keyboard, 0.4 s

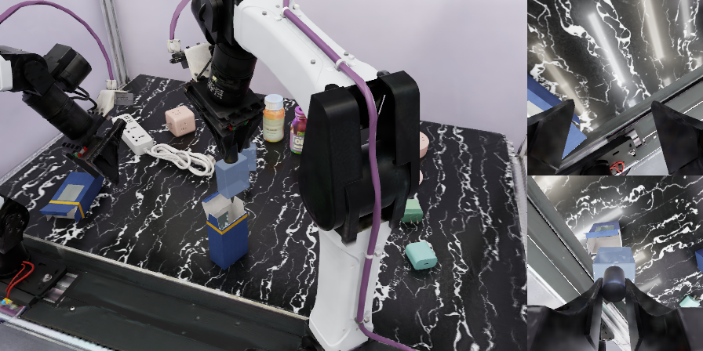R -54 403 576, -25 92 31, 75 -2 66, 23. L -307 537 679, 51 85 12, 69 -33 -64, 86. Camera 651, 0 63 78, 100 0 0

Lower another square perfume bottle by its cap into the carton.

R> f4 s3 k1 q1 x6 L> a36 f10 w15 k3 q12 j11
